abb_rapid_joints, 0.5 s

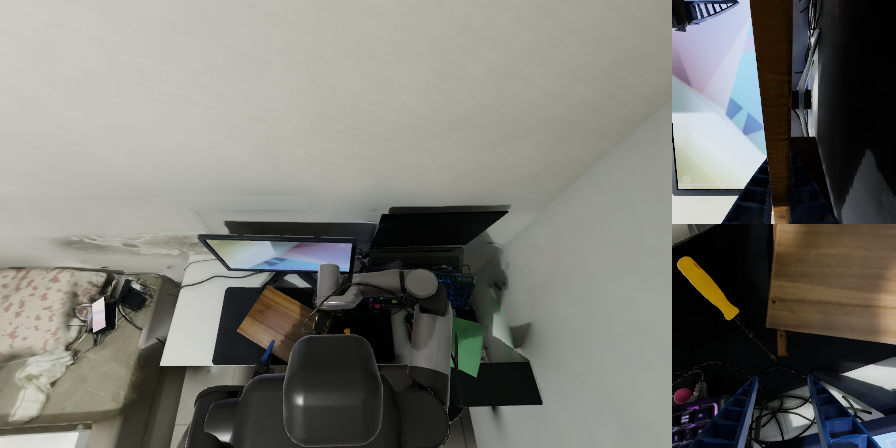R joints -90 -37 86 -103 97 -74 18, 318 -20 159, 0 0 -100, 35 94 0, 44. L joints 26 34 -44 -79 -149 63 15, 204 202 83, 95 -31 0, 0 0 -100, 11. Camera 76 -38 1239, 48 -1 -87, -2 -100 0
T_ROB_R: MoveAbsJ [-89.9,-37.4,86.3,-102.6,97.4,-74.5,18.2], vmax, fine, tool0;
T_ROB_R: g_MoveTo 43.8;
T_ROB_L: MoveAbsJ [26.0,34.1,-44.3,-78.7,-148.9,63.3,15.4], vmax, fine, tool0;
T_ROB_L: g_MoveTo 10.9;

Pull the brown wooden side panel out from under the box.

T_ROB_R: MoveAbsJ [-89.3,-35.2,91.4,-99.6,98.8,-69.5,18.0], vmax, fine, tool0;
T_ROB_R: g_MoveTo 45.2;
T_ROB_L: g_MoveTo 0.0;
